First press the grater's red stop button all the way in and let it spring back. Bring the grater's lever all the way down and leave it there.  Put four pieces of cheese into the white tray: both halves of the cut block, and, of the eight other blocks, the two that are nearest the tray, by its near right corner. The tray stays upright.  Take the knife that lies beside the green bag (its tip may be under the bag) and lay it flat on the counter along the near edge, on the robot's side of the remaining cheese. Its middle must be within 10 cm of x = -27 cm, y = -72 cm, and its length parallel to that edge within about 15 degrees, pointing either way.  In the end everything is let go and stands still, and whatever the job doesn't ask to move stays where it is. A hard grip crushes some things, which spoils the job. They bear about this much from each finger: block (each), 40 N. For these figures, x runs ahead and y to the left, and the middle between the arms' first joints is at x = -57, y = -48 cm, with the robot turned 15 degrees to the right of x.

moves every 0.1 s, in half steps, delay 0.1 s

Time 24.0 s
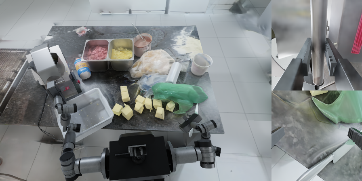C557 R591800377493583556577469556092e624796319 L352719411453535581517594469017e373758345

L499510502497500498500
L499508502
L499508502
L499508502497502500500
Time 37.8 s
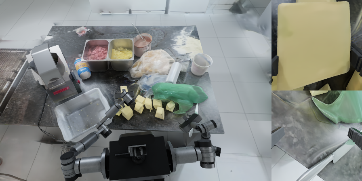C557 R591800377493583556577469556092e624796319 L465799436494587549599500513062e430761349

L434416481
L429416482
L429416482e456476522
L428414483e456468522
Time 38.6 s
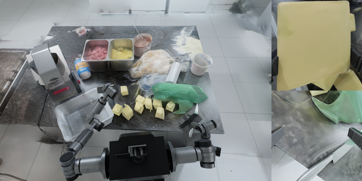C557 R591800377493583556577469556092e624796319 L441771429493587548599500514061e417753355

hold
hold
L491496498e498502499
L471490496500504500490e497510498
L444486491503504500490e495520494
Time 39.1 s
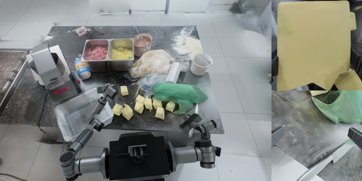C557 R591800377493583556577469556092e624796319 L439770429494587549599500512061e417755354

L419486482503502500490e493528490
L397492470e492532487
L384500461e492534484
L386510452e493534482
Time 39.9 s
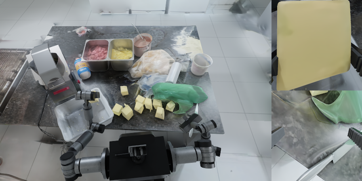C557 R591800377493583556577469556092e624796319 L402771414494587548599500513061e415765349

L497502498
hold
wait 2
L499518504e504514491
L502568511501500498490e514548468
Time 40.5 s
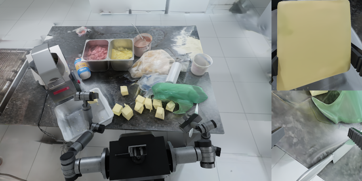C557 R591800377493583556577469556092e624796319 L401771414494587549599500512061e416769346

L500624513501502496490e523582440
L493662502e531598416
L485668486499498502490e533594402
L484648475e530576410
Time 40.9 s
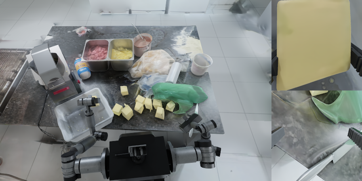C557 R591800377493583556577469556092e624796319 L399802415495587549599499512061e420782335

L489600474e520546437
L496538489e508516476
L500508497
hold
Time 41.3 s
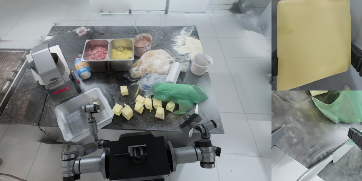C557 R591800377493583556577469556092e624796319 L398813412494587550599499513061e423790325

hold
hold
L500500500499500502531
L500500500499500502531
L500500500500500500526
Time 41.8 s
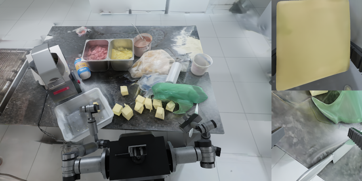C557 R591800377493583556577469556092e624796319 L398813412493587549599500513084e423790325

L500500500500500500513
hold
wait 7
L500470500
L500438500
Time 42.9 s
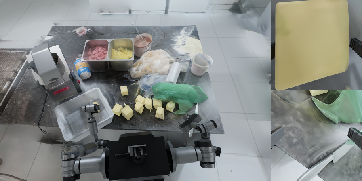C557 R591800377493583556577469556092e624796319 L398812412494587548599500513091e423788327

L501424506
L502426507
L512416521503500500500
L518404536
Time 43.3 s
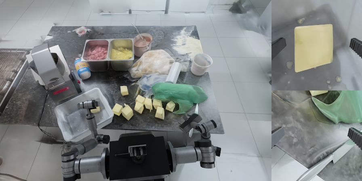C557 R591800377493583556577469556092e624796319 L399796414494587549599500513091e423780336

L524400545506500499500
L524398551
L514442528
L504480508
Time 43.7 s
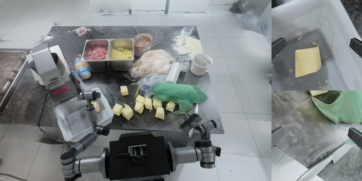C557 R591800377493583556577469556092e624796319 L403777423494585552599500513091e423768345

hold
hold
hold
L505500506e501502498
L522498527503500502500e502498501
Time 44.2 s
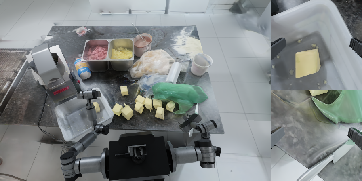C557 R591800377493583556577469556092e624796319 L403778423494586551599500513091e424767346

L547496550506500505500e506494502
L573496570508500506500e508490506
L594500581511500506500e510484507
L614508585512502504500e511482508
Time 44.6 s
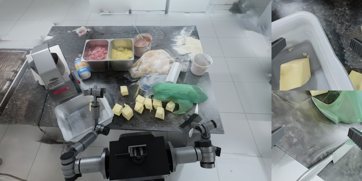C557 R591800377493583556577469556092e624796319 L417778437490582556599502514091e425765347

L626520582512502504500e513480510
L629530572512502504500e514478508
L624542561513502502500e515480506
L613552550512500501500e515480506
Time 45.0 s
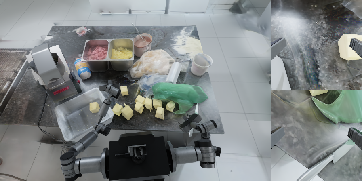C557 R591800377493583556577469556092e624796319 L444784452489576564599503514091e428761349

L595556536510498500500e515480506
L575552526508498499500e512484504
L554548521507500498500e510488503
L536538515506500499500e506492502
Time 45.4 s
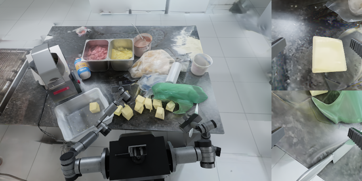C557 R591800377493583556577469556092e624796319 L460796459488572568599501516091e431758350

L520522507e504494501
L506506502e502498501
hold
hold
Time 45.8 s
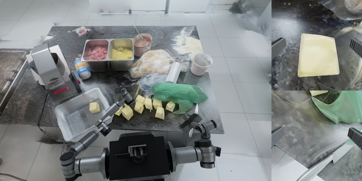C557 R591800377493583556577469556092e624796319 L463799460488572569599501516091e432757350

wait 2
L501520506e504502498
L500562513501496498500e511502496
L500592513e515500494
L500578507e514498495
L500534503e508496499
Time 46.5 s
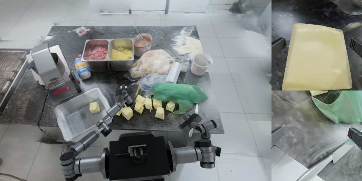C557 R591800377493583556577469556092e624796319 L463814462488572569598500518091e433757349

L502506501
hold
hold
hold
L501498498500500500460
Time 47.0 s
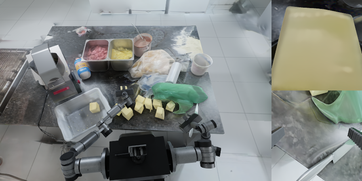C557 R591800377493583556577469556092e624796319 L463815462488571569598500518091e434757349

L501500498499500502460
L500500500499500502460
L500500500500500500460
L500500500500500500460
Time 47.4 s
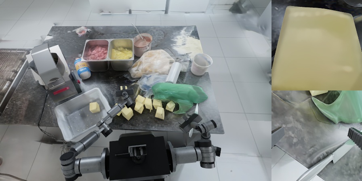C557 R591800377493583556577469556092e624796319 L463815462487572569598501518064e434757349

L500500500500500500460
L500498500500500500460
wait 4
L500492500
L501484498
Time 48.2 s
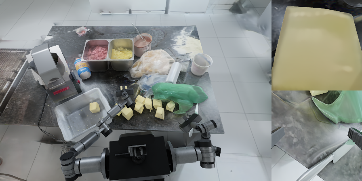C557 R591800377493583556577469556092e624796319 L463814461487572568598500518063e434757349

L501458496
L499436494
L495430494
L490430490
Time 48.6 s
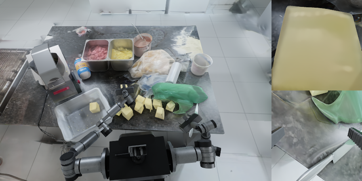C557 R591800377493583556577469556092e624796319 L464803460488572568598500517063e432757350

L466426479500494500490
L443420470500490500490
L431424466500490500490
L426428465500490500490
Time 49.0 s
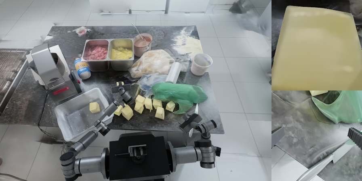C557 R591800377493583556577469556092e624796319 L452785453484572567597500523063e426758351

L425428464500488500490
L426426465500488500490
L426426465501490498490e460488513
L426426465503490500490e460484513
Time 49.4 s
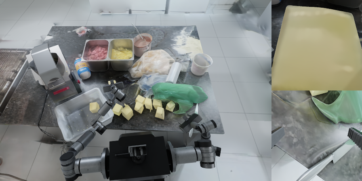C557 R591800377493583556577469556092e624796319 L438771447479572566595500530063e421758352

L456458479502494501490
L489488494
hold
hold
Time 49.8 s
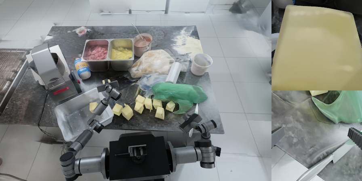C557 R591800377493583556577469556092e624796319 L432766444477572566594500533063e417757353

hold
L496498499e501504498
L482496494501502498490e500518493
L462496484504504495490e500538483
L433500472505502494490e500554473
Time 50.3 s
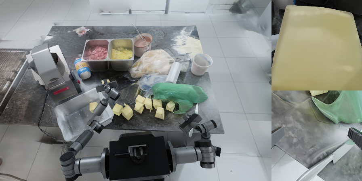C557 R591800377493583556577469556092e624796319 L426765442479571568595498531063e417763350

L403510460505496496490e502564464
L373522442504490498490e502570457
L352534421501484498490e504570451
L340546403498480499490e504566448
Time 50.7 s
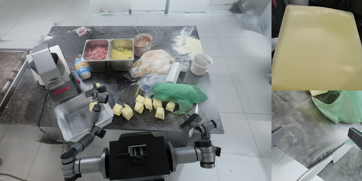C557 R591800377493583556577469556092e624796319 L398769428475569567592497538063e417775342

L346556389496476502490e505560446
L367554388495476504490e506548452
L400546403493482502490e505534464
L442528437494488501490e503520480
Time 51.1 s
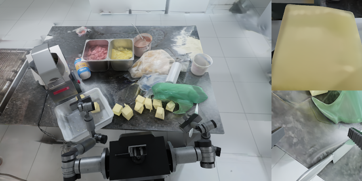C557 R591800377493583556577469556092e624796319 L374779408464571561586500551063e418784334

L480510477e500506493
L497502498
hold
hold
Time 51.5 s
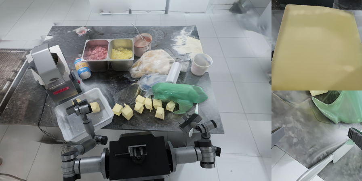C557 R591800377493583556577469556092e624796319 L371780405463572559585501553063e419786331

hold
L497514500e506508489
L486552499501500498490e516526465
L470598493e529544434
L458628476500498497490e540550413
L452632457498494499490e542544407
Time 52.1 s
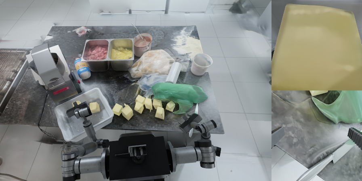C557 R591800377493583556577469556092e624796319 L366797404464571560585499553063e423792321

L454614448499492502490e538532416
L470574460e525518444
L489530482e510506477
L498506496
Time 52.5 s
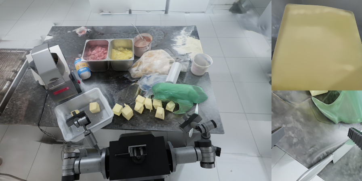C557 R591800377493583556577469556092e624796319 L359813395461571558583500556063e429797309

hold
hold
hold
L500500500499500502529
L500500500499500502529
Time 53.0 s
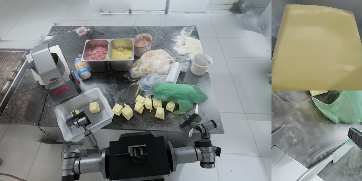C557 R591800377493583556577469556092e624796319 L359813396461571558583500556067e429797308

L500500500500500500524
L500500500500498500511
hold
hold
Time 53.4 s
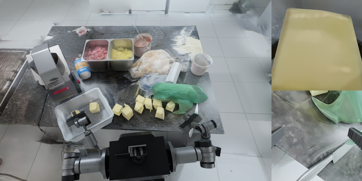C557 R591800377493583556577469556092e624796319 L359813396460571558583501556091e430797309

hold
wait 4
L500472500
L500446500501502498500
L499434502
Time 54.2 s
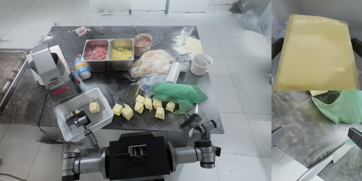C557 R591800377493583556577469556092e624796319 L359808396461571558583500556091e429795313

L498434503500502500500
L498420506495510504500
L500406507491518508500
L498400509491518508500
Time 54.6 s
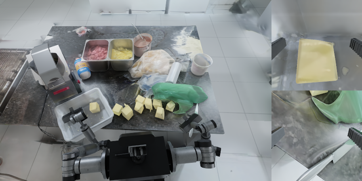C557 R591800377493583556577469556092e624796319 L359789397464573558588505548091e422788327

L497400510491518508500
L497440508496510505500
L498482503
hold
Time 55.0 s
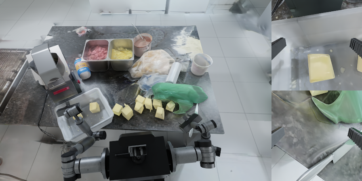C557 R591800377493583556577469556092e624796319 L359778398465573559590509542091e416781337

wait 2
L510498507497506500500e499496504
L533492532496518505500e501492508
L568486563494534508500e503488512
L605482586492550511500e506480519
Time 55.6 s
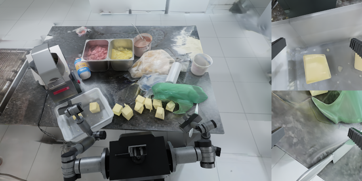C557 R591800377493583556577469556092e624796319 L366777405471574561595513530091e417780338

L640478597490562517500e508472523
L669480594486572522500e511468526
L692484584484582528500e513460530
L708494563480586533500e514456531
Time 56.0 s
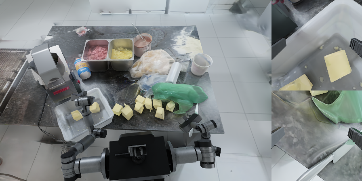C557 R591800377493583556577469556092e624796319 L401774424492578562593529476091e418773343

L708508536478586536500e514452531
L697522508476586539500e517448530
L676536482470582543500e518444529
L646548462469576544500e520442527
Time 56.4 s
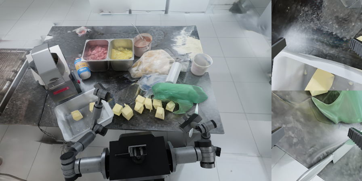C557 R591800377493583556577469556092e624796319 L442779427504588546548539422091e422763349

L611556448469570544500e519446522
L574558441468560546500e521448518
L539554442469550544500e521448516
L512548447470540540500e519452512
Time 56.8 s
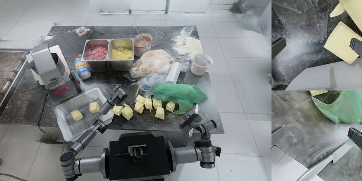C557 R591800377493583556577469556092e624796319 L460791416489596525496525403091e426752354

L495540454474530535500e518456509
L483528462477522530500e515462506
L479518472482516524500e512470504
L482510481487510518500e510478503
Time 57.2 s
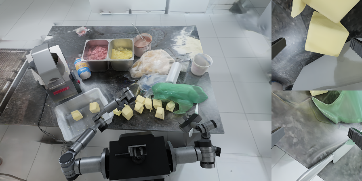C557 R591800377493583556577469556092e624796319 L457798407471595511475504403091e429744355

L488506489493506510500e506486502
L495500496e502496501
L498500499
hold
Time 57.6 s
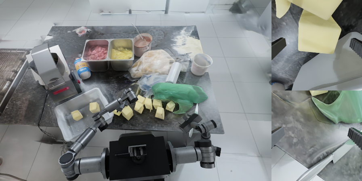C557 R591800377493583556577469556092e624796319 L456798406468594509472500404091e430742356

hold
hold
L499534502e497518498
L496596499500506500500e487554490
L494610495497508500500e485564486
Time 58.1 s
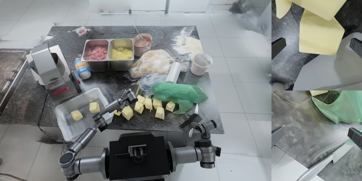C557 R591800377493583556577469556092e624796319 L456807406468594511470500405091e429745355

L496558495e493534492
L500512497
hold
hold
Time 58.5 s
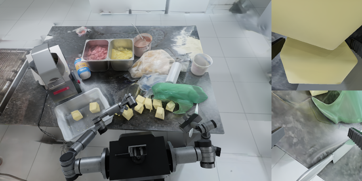C557 R591800377493583556577469556092e624796319 L456814405468594509468499405091e428751354

hold
hold
L500500500500500500460
L500500500500500500460
L500500500500500500460
